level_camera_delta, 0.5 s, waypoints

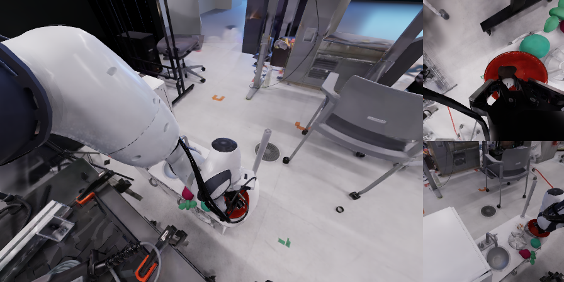R 51 646 187, 9 98 -16, -56 19 81, 32. Camera 719, -4 77 63, 100 5 0

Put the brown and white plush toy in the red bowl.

R510520499500505499468
